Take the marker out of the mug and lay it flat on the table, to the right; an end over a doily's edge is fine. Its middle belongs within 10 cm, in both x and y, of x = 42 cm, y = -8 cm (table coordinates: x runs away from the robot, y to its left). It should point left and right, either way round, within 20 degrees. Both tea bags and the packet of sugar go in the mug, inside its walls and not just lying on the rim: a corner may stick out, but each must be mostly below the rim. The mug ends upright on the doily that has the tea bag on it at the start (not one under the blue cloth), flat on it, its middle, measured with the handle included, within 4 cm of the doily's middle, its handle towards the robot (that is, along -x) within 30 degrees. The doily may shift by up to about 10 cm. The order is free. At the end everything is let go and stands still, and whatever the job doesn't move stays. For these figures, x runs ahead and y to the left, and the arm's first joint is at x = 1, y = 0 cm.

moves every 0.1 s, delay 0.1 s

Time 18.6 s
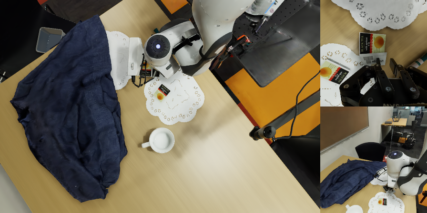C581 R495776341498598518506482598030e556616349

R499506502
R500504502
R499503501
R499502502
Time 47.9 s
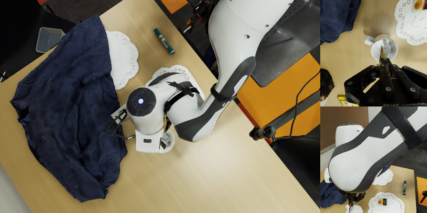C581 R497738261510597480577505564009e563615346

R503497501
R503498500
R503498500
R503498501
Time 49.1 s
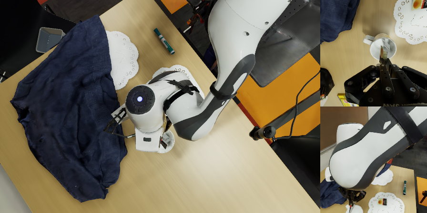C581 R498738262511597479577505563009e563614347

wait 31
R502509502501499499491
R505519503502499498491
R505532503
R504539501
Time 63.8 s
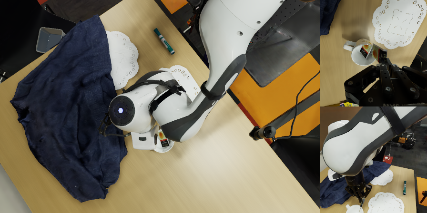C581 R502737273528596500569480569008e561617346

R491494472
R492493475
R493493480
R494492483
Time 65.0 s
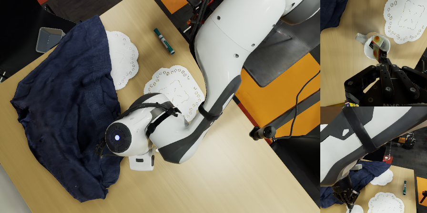C581 R500738260528596501569479569008e558627339

R497490497498501497491
R497490497498501497491
R497491497
R498494498
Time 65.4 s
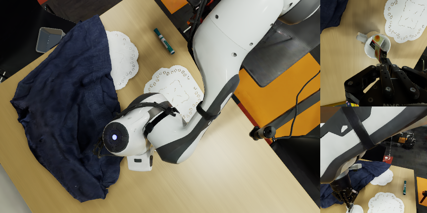C581 R499737259529596500569479569008e557627339

R500497499
hold
R502501500
hold
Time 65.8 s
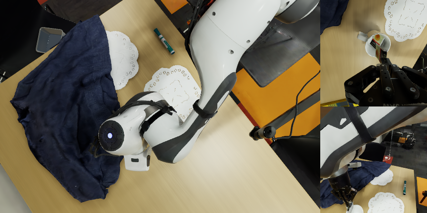C581 R499736259530595499570479569008e556627340

hold
hold
hold
hold
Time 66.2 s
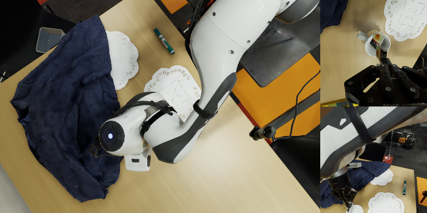C581 R499736259530595499570479569008e556627340

hold
hold
hold
hold
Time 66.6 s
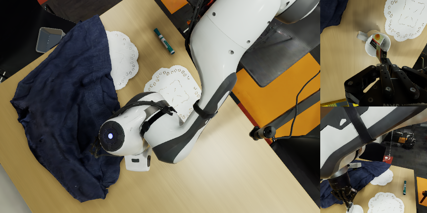C581 R499736259531595499570479569008e556627340

hold
hold
hold
hold
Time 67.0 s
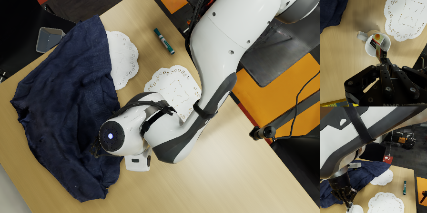C581 R499736259530595499569479569008e556627340

hold
hold
hold
hold
hold
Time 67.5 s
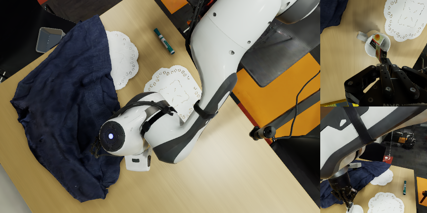C581 R499736259530595499569479569008e556627340

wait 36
R503509503502500500491
R505518506503500499491
R504531506
R502539504
R499537500
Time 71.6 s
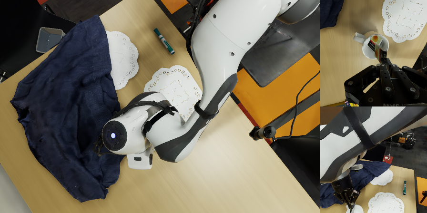C581 R501740261531595501569477568008e556628339

R498535498
R498530496
R498526495
R498523494
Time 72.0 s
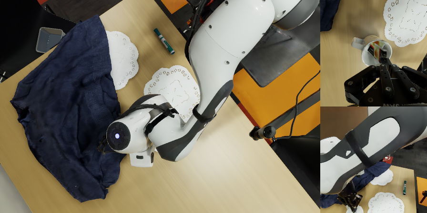C581 R501749262530595502569476568008e555631338

R498520494
R497516494
R497514493
R497514493
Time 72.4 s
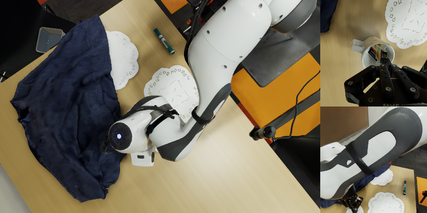C581 R501753262530595502569476568008e555633337

R497515493
R497516493
R496515493
R496512493499500499515
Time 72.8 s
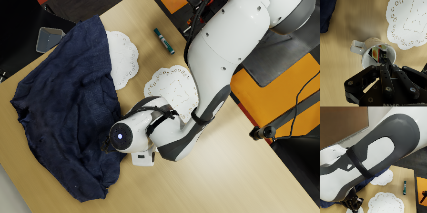C581 R501755262530595502569476568008e555634336

R496509492499500499515
R496507492499500499515
R496506492499500499507
R496506492
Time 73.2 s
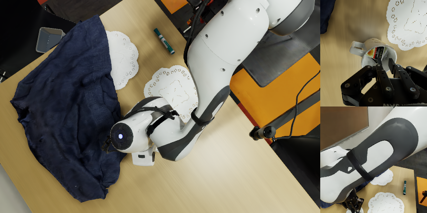C581 R501756263530595502569476568023e555635336

R496506493
R496504495
R497502497
hold
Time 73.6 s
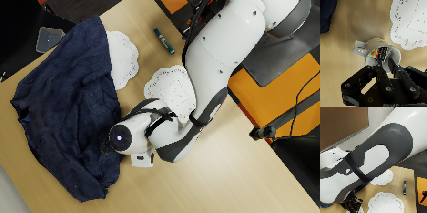C581 R500758261530595501569477568023e554637335

R501498500
R503497501
R504497502
R503498502
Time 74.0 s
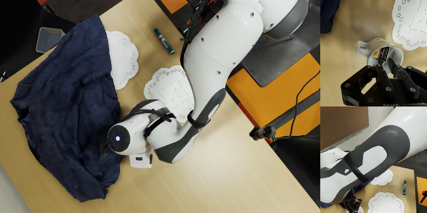C581 R500758260530595501569477568023e553638335

R502498502
R502499502
R501499502
R501499502
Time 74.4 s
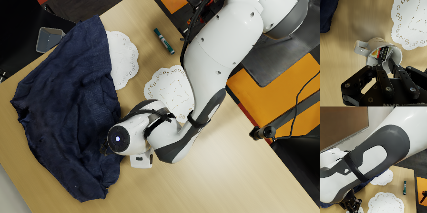C581 R500758260531595501569476569023e553638335

R501499501
R501499501
R501499501
R501499501
R501499502
R501499502
R501499502
R501499501
R501499502
R501499502
R501489502
R500478501
R493467492498497503518
R486460484497495506518
R483474481497493508516
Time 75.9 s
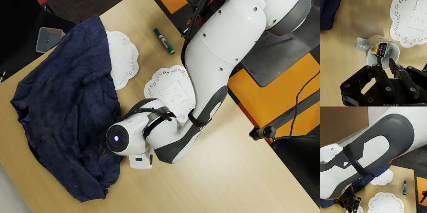C581 R500753259531595500569478569030e554635336

R483490483498493508507
R484505485499493507500
R484514487499494507500
R482517487499495507500
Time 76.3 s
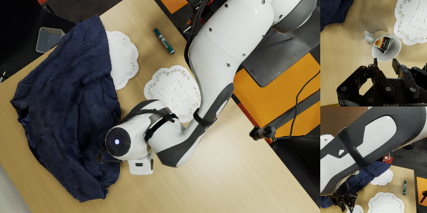C581 R498746255527596498566483573042e555633337

R482516488499496507500
R484517489499497506500
R485517490500497506500
R486518491500497505500
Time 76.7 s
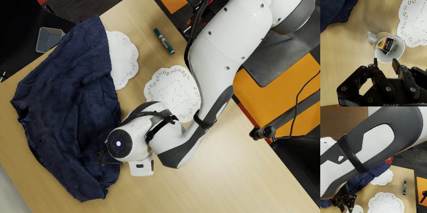C581 R497748254525597498565485575042e555635336

R487519491500497505500
R487517491499497505500
R487514491499498505500
R487511491499498505500
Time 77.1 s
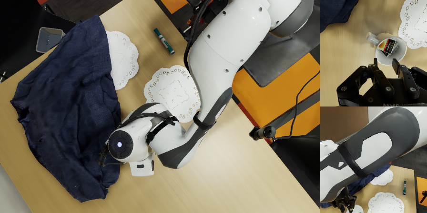C581 R497750254524597498564485575042e555636335

R488509491499498505500
R488509491499498505500
R488509492500498504500
R490509493500498503500
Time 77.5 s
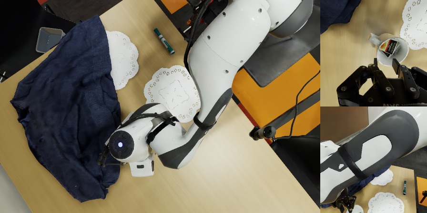C581 R496751253523597498564487576042e554637335

R492507495
R494505497
R496501499
R498499501
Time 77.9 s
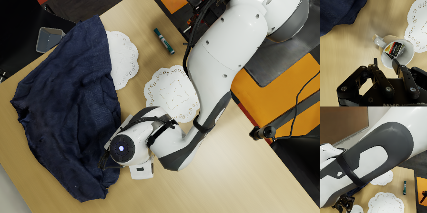C581 R494754251521598498563488577042e554640334

R499497501
R501497502
R502498502
R502498502
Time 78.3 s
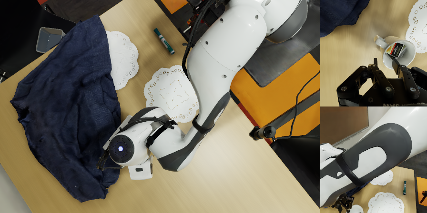C581 R493754251520598498563489577042e554640334

R503499502
R503499502
R503499502
R503499502
R504510502
R505521502
R505528502
R504532500
R502526498499499501495
R500517496498500501495
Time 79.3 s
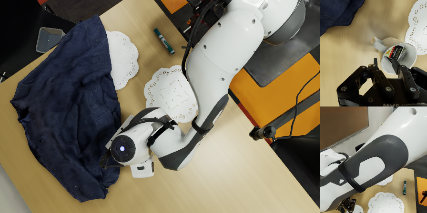C581 R495759253521598500563486577041e553642333

R498509494498500501489
R498504494498500501494
R497503494497500501488
R497503494498500501494
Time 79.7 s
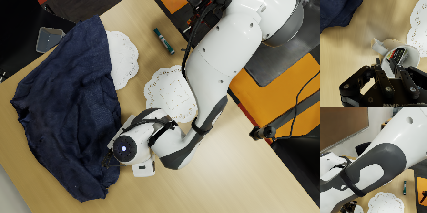C581 R495762253521598500562486577030e553644333

R498504495498501501487
R499504496499501500492
R500504497499501500476
R500502498499501500482
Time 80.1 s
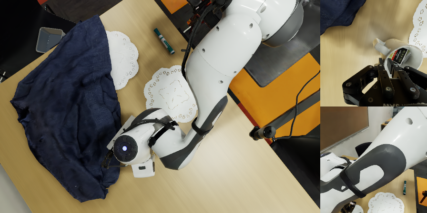C581 R494763252520598499562488577016e553644332

R500501498499501500484
R501500499500500499493
R501500499500500499493
R501500499500500499493
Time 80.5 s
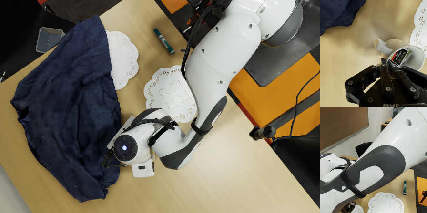C581 R494763252520598498563488577007e553644332

hold
hold
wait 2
R501493501501501499493
R501486502502502498493
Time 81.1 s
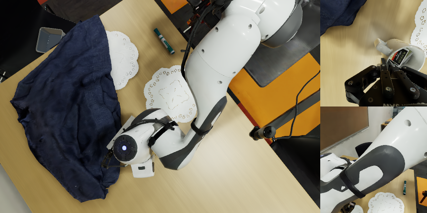C581 R494763251520598498563489577007e553645332

R499480503502507498493
R497475505502512498493
R496474507502516499493
R496474510503518499493
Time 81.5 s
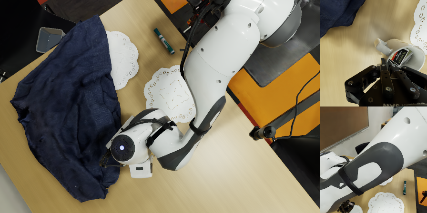C581 R494761251522598497567488573007e552645333

R498476511503515500493
R501478512503513500493
R503481513503509499493
R505483513502506500493
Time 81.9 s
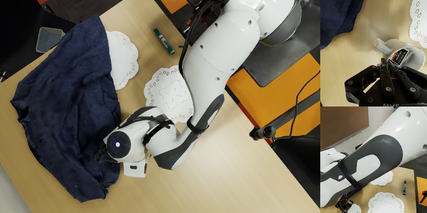C581 R492759250521598494576487564007e552643333

R505485513502504500493
R505485512502503500493
R504485512502503500493
R504485511502503500493
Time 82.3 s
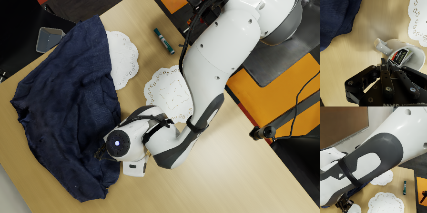C581 R492758251522597494577487563007e552642334

R504487511502502500493
R505491510
R506497509
R505502507
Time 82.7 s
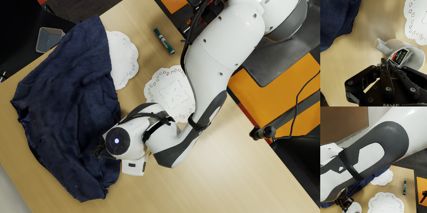C581 R492754252521598494578487561007e553639334

R502505504
R500505502
R498503499
R497501498
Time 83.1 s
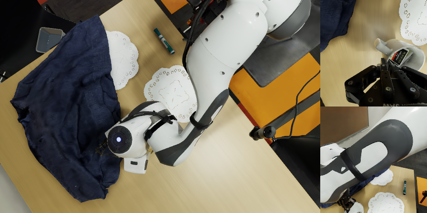C581 R494755254522597495578485561007e554638335

R497501497
R497501497
R497501497
R497501497
R497501497
R497501498
R497502498
R498502499
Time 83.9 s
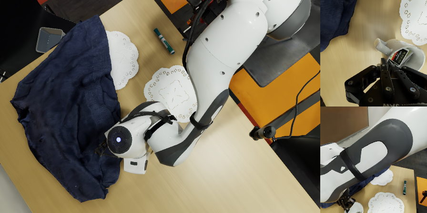C581 R493754254522597495578486561007e554638335

R498503500
R499502501
hold
hold
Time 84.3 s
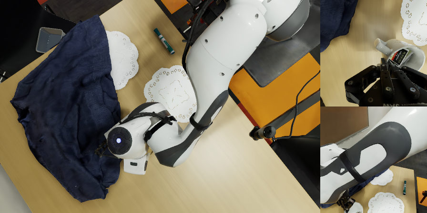C581 R493755253521598495578486561007e554638334

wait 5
R500499502500505500493
R499499504500509500493
R498499508500516500493
R498499511500522501493
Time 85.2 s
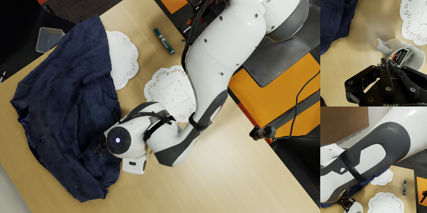C581 R492755254521598495581485557007e554638334

R499499514499526501493
R501497515498528501493
R504496517498529501493
R505494519498529501493
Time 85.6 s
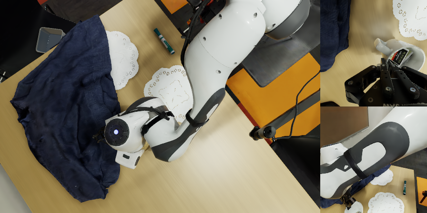C581 R490756257520598492592485537007e554637335

R507493521498530501493
R508493523498530501493
R508493525498530502493
R509493527498530502493
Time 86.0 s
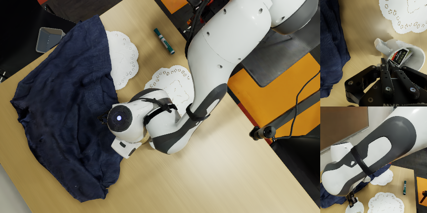C581 R489756261517598487598485510007e557632336

R510493529498530502493
R511493530499530502493
R512493531499530502493
R512492532499530502493
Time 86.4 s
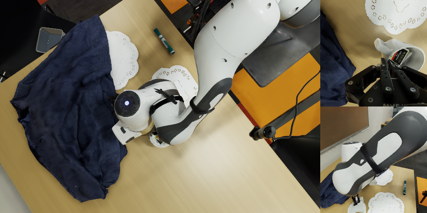C581 R490756267512598483597485483007e560627338

R513492533498530502493
R513492535498530502493
R514492536499530502493
R514491537499530502493
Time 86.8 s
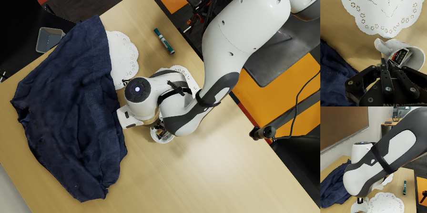C581 R492757274507598481589485457007e564622339

R515491537499530502493
R515491538499530502493
R516490539499531502493
R516490540499531503493
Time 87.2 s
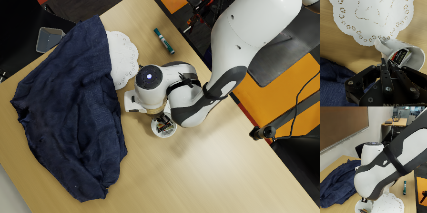C581 R494757281501598480573486434007e568617341

R517490540499530503493
R517490541499530503493
R518490542499530503493
R517490542499530503493
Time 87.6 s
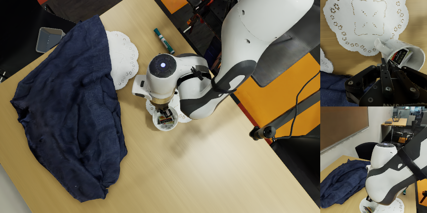C581 R498757290495598481552487415007e573614343

R518490543499530503493
R518489543499530503493
R518490543499530503493
R518491543498530503493
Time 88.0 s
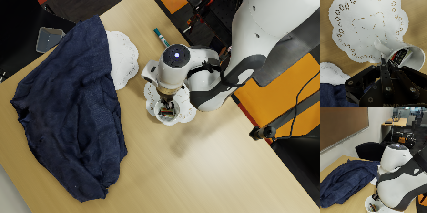C581 R502757299490598484526487404007e577611345

R518493542498530503493
R517495541499529503493
R512494534499521503493
R510497529500519504493
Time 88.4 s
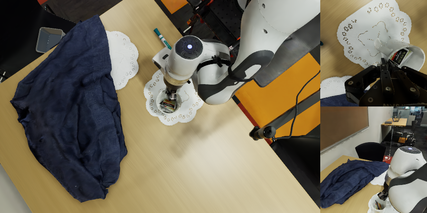C581 R507758307486598487499487401007e581609346

R508498526499517504493
R506498523499515504493
R504501520500512504493
R502502516500509504493
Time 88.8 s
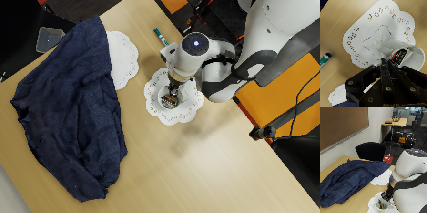C581 R510760311485598489485487402007e583609345

R500504514501508505493
R498503514501506505493
R496504514501505505493
R494504513501504505493
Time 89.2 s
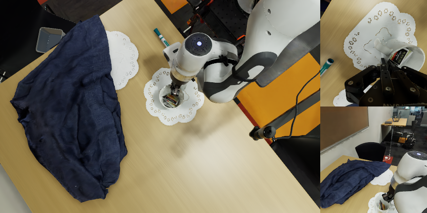C581 R512761311485598489479486403007e583610345

R493504512501503505493
R491503511501502505493
R491501511501501505493
R491502512502500504493
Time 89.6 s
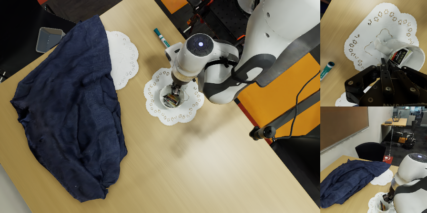C581 R512763312484598489477486404007e582610344

R491502512502500504535
R492502512502500504535
R492502513502500504534
R493502514502500504525
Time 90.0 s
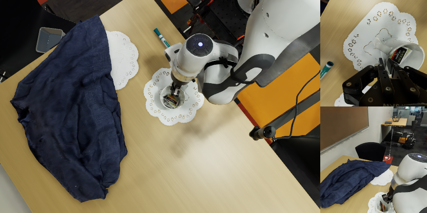C581 R512763311484598489477485404021e582611344

R494502513502501504516
R497501509502500503507
R500500505
R502499503
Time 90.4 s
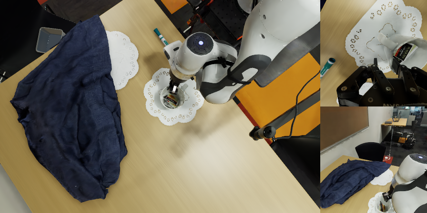C581 R510763314481598490477486404042e581611343

R503499502
R503499502
R502499502
R502499502
